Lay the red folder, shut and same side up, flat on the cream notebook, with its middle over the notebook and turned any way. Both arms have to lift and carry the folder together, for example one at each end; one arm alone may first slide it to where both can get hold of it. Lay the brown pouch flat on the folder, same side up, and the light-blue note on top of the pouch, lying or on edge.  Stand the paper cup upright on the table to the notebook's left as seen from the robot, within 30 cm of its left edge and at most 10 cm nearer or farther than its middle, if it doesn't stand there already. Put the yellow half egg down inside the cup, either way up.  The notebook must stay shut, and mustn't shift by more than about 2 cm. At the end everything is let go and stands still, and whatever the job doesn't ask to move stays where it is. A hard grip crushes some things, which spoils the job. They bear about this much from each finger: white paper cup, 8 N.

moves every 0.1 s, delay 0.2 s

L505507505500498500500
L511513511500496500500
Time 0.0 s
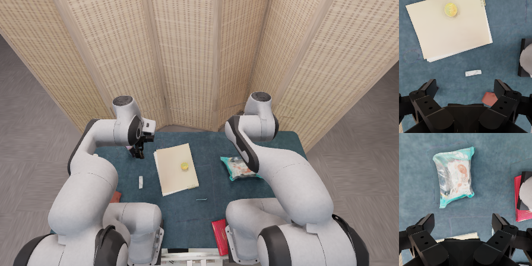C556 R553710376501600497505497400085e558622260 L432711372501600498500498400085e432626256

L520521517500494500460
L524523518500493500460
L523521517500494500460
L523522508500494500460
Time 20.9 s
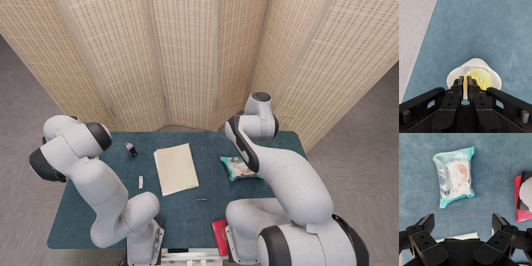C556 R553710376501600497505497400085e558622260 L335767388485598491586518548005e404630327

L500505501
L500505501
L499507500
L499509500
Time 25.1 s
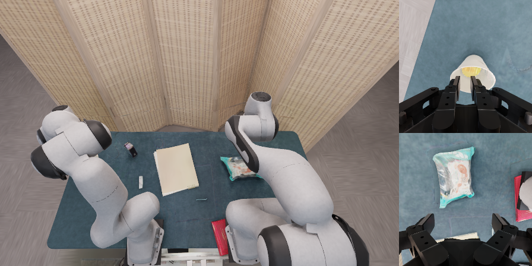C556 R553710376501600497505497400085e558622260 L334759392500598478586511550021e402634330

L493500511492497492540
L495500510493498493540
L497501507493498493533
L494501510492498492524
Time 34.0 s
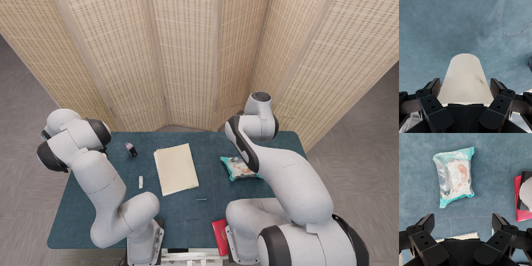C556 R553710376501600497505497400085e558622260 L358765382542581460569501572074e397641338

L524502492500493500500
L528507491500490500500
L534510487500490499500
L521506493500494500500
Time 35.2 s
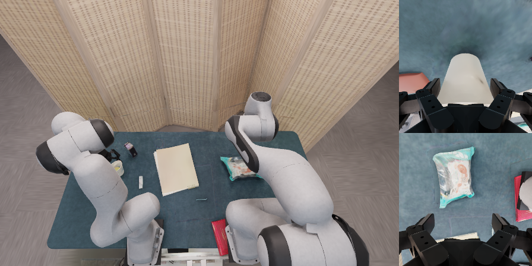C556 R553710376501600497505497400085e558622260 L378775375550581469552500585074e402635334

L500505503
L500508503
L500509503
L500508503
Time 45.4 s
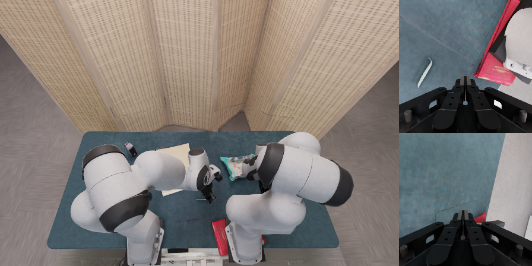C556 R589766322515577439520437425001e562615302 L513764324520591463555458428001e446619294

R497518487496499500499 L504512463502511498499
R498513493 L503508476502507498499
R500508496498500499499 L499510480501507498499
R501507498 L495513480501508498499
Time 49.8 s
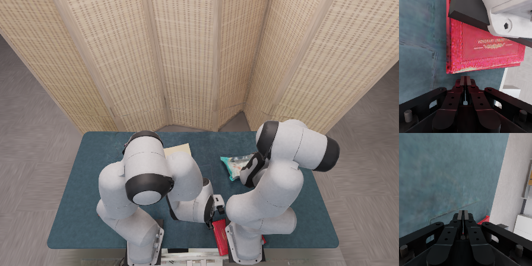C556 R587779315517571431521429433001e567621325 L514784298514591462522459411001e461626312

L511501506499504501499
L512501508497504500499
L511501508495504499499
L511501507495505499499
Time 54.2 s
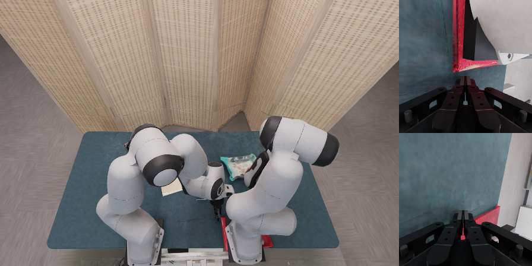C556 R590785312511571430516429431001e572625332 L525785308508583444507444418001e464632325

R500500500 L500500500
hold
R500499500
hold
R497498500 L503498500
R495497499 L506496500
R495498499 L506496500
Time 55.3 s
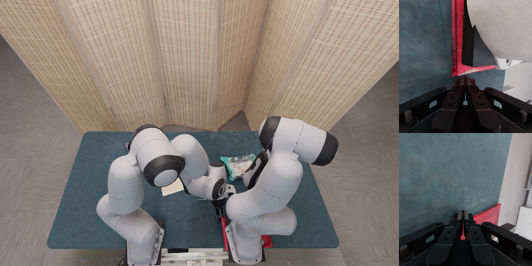C556 R588784311511571430516429431001e571625332 L527784308508583445506444417001e465632324

R491500499 L510500501
R491500498 L510500501
R491500498 L510500501
R491500498 L510500501
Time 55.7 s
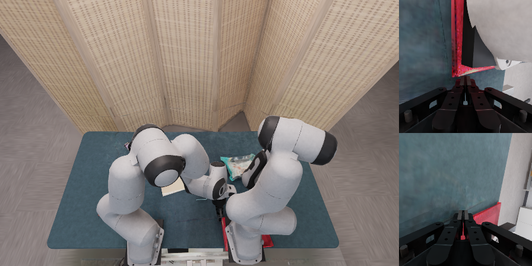C556 R588784312512571430516429431001e570625332 L527784308507583444507444417001e465632324

R491500498 L510500501
R491500498 L510500501
R492500497 L510500501
R492501497 L510500501
R492498497 L510497501
R492495497 L510495501
R492493504501502501499 L510492508
R492493511502502501499 L511490515502500499499
R493496517503502502499 L511492523
R493499518503502502499 L511495525502501499499
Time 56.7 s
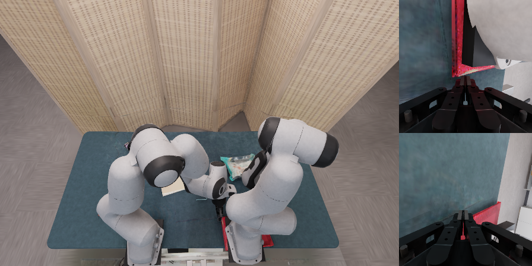C556 R588782314512571431515430430001e570623330 L527783309507583445507444417001e465632324

R492500518503502502499 L511497525502501498499
R493501519504502501499 L511498525503501498499
R493500519504502501499 L511498524503500499499
R493500519505502502499 L511498525503500499499
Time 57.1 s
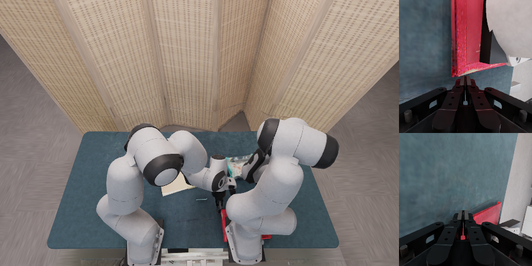C556 R587782322510575434515434427001e568622328 L526782319505585447505447415001e463632325

R493500519505502502499 L511498525503500499499
R493500519505502502499 L511499524504501499499
R493500519504502502499 L511499523504501499499
R493500517504502502499 L511498521503500499499
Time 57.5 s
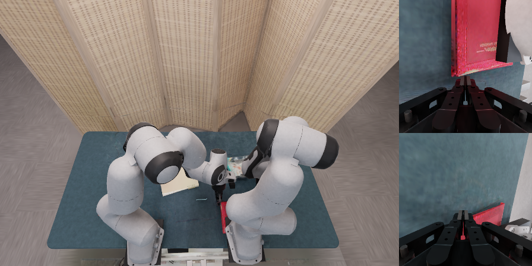C556 R587782331508579439514439422001e568622328 L526782329505587451504451413001e463632326

R493501511503502501499 L511498514
R492501508503502501499 L511498511502500499499
R493501508503501501499 L511499510
R493500508503501501499 L511499511502500498499
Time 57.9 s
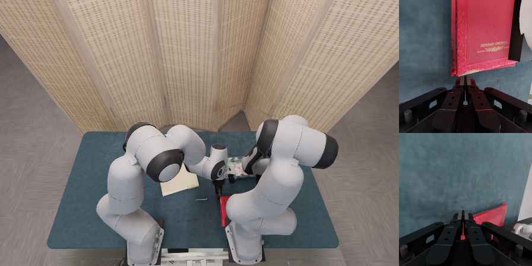C556 R587782337506582443513443419001e568622328 L526782336504589454503454411001e463633327

R493500506 L511499509
R492500505502501501499 L510499507502500498499
R492500506503501502499 L511498508503500499499
R493501505504501502499 L511498508503500499499
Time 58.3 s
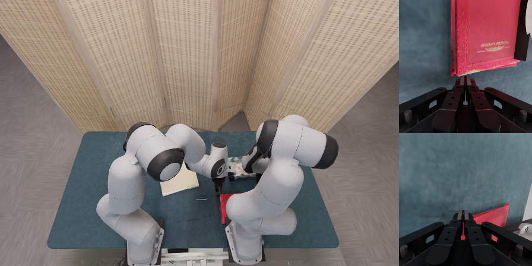C556 R587782340506584446513446417001e568622327 L526782339503590456502456410001e463633328

R493500504504501502499 L511498506503500499499
R492500501 L511498503
R492500499 L510498501
R492501498 L510498500
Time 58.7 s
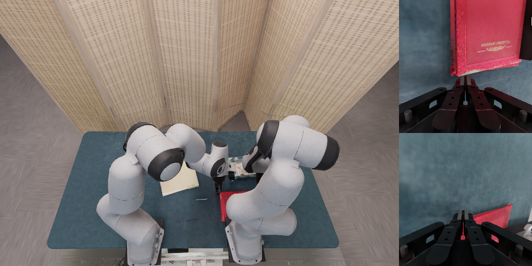C556 R587782343504586450513450415001e568621326 L526782342503591458502458409001e463633328

R492501498 L510498500
R492501499 L510498500
R493501499 L511498501
R493501499 L511498501
R493501499 L511498501
R499503501 L504503501
R506506502 L498508502501498498499
R509505494 L495506493
R511501484 L492502483
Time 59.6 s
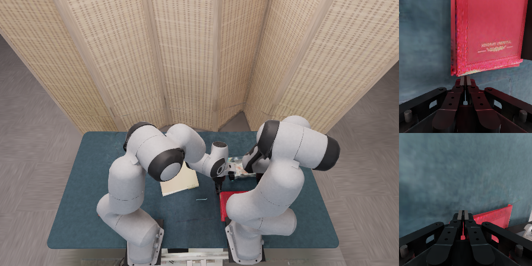C556 R587782343504587450513450414001e568621326 L526783342503591459502459409001e463633328

R508498477 L496497476
R504499479 L499497477
R502500483 L500501481
R502500489 L500501488
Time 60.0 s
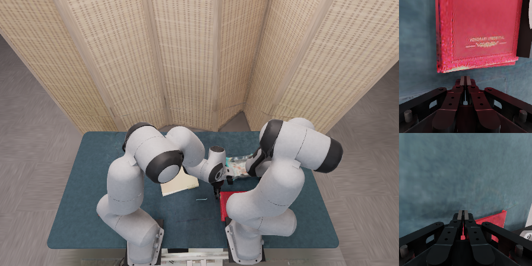C556 R591783337503586450513450414001e570621325 L524783336504591459502459409001e463632326

R499502493 L504501492
R496504495 L506501495
R495504496 L506501496
R494502498 L507501498
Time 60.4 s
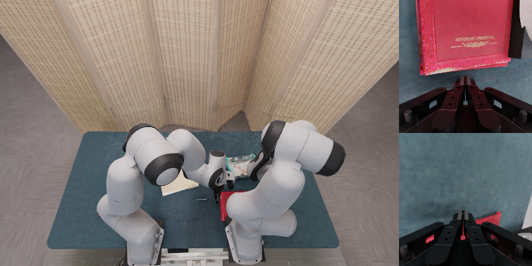C556 R591783332503587450513450414001e570621324 L525784331504591460502459409001e463631324

R494500501 L507501500
R492500501 L509501500
R491500501 L509501499
R491500500 L510500500
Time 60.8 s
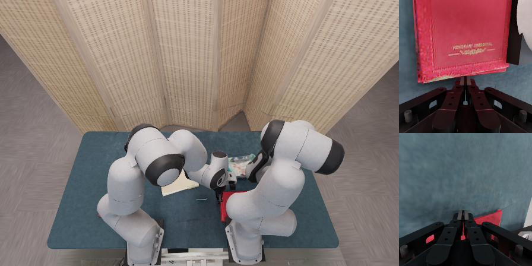C556 R589784332504587450514450414001e570621325 L527784330505591460503460409001e464632324

R492500499 L510499500
R492501499 L511499500
R492501498 L511499500
R492501498 L511499500
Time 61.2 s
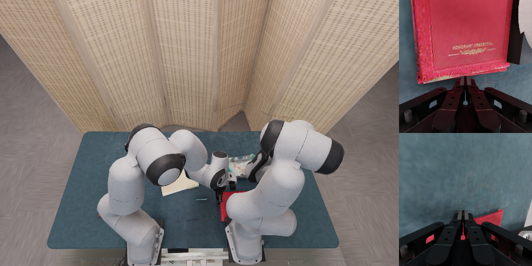C556 R589784332504587450514450414001e570621325 L527784330503591459503459409001e464632325

R492501498 L511499500
R492501498 L511499500
R492501498 L511499500
R492501498 L511499500
R492498498 L511497500
R491496498 L511494500
R491493504 L511491506
R491493509 L511488512500500498499
R491496515 L511491520500501498499
R491499517499502500499 L511495522
R491500515 L511498519
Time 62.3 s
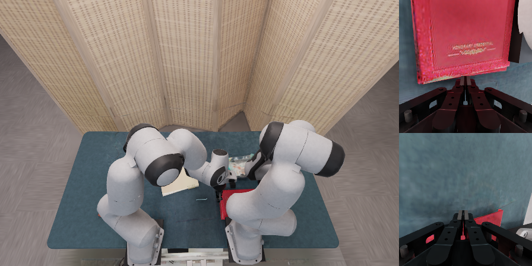C556 R589782335504587451513451414001e568620323 L526782333503591459502459409001e463631324

R492501511 L511498514500501499499
R492496506 L511494508
R492492503 L512490505
R492483502 L511482503
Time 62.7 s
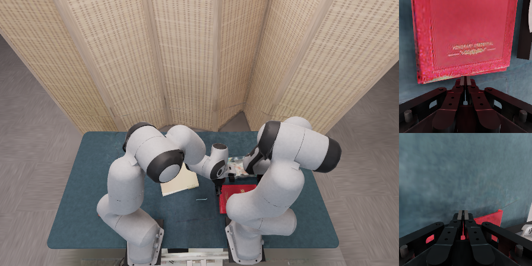C556 R588781341504587450512450414001e567620324 L526782340502591459501459409001e463632326

R491478502 L510475502
R491485500 L510481501
R491496499 L510492499
R491504498 L510501498
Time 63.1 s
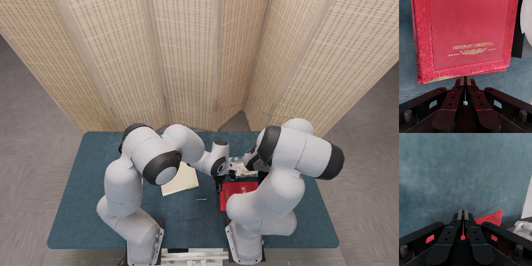C556 R588775342504587450512450414001e566618318 L526776342502591459501459409001e461630324

R492503499 L511500500
R492500500 L512497500
R492500500 L512497500
R492500500 L512497500
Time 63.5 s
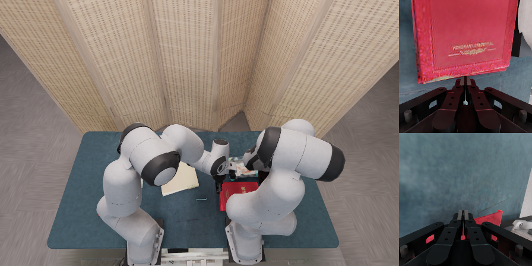C556 R588775342504586450512450414001e565618317 L526775341502591459501459409001e460629323

R492500499 L512497500
R492501499 L511497500
R492501499 L511497500
R481496501 L501492501
R471491503 L490488503
R459487506 L479484506
R457488507 L477484507
R464492506 L484488506
R465495510 L485491509
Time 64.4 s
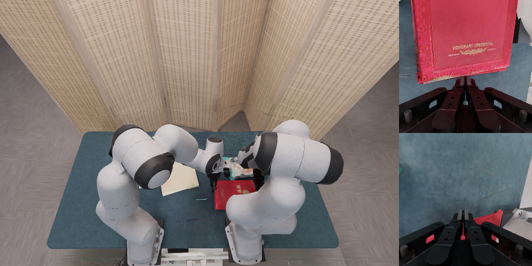C556 R579771344505586450512450414001e562617313 L517772343502591459501459409001e455626319

R463497514 L483494513500499498499
R464497515 L483495513
R464500515 L483496515
R465501517 L484497515
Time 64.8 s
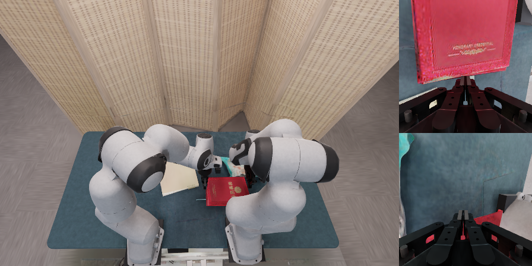C556 R567769348505587450512450414001e558616312 L505770347502591459501459409001e450623316

R466502517 L485498515
R464501517 L483498516500499498499
R464501518500500502499 L484498516
R465500518 L484498515
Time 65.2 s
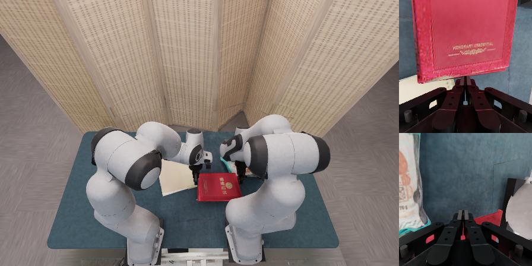C556 R556769354505586450512450414001e556617316 L494770353503591459502459409001e447623316

R464501518 L483498515
R464501518 L483498515
R465501517 L484498515
R463500517 L483498516500499499499
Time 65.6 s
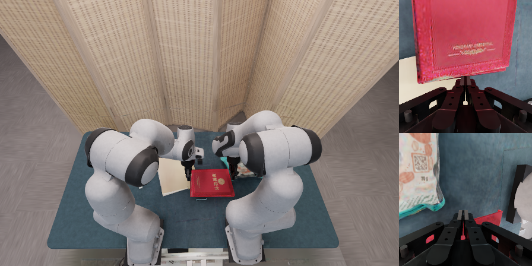C556 R546769360505587450514450414001e553619321 L484770359503591459502459409001e444622317

R464500518 L483499516
R465500518 L484499515
R463500518 L483500516
R463500518 L483500517
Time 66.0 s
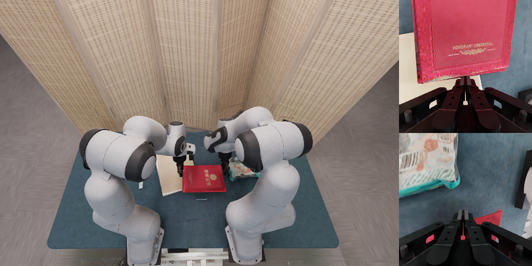C556 R534770367505587450514450414001e550621327 L472770365504591459503459409001e441622318

R465500517500500501499 L484500516
R463500517 L482500516500499499499
R463500518 L482500516
R465500518 L484500516
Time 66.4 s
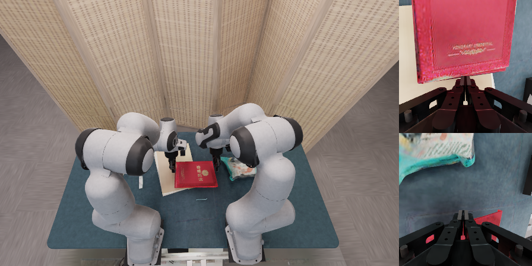C556 R523770373505586450514450415001e547624333 L461770371504591459503459409001e439623321

R464500517 L483501516
R464501518 L482501516
R464500518 L483501515
R463504517 L482504515
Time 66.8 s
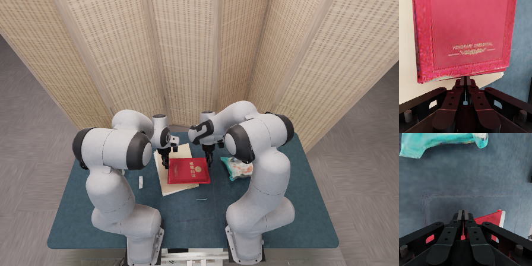C556 R513771380505586450514450415001e544628338 L451771378504591460503460409001e436624324

R467507515 L486508514
R471507513 L490508512
R475507510 L494509509
R480506508 L498508506
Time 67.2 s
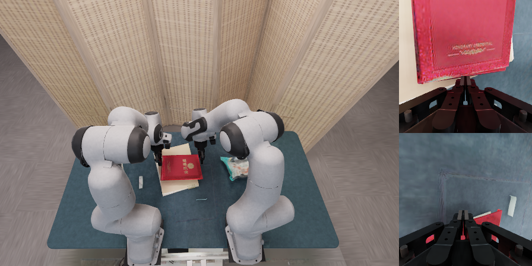C556 R502773385505586450514450415001e541633344 L440773383504591459503459409001e434626329

R480508508 L498510506
R482506506 L501507505
R485505504 L503506504
R487504503 L505505503
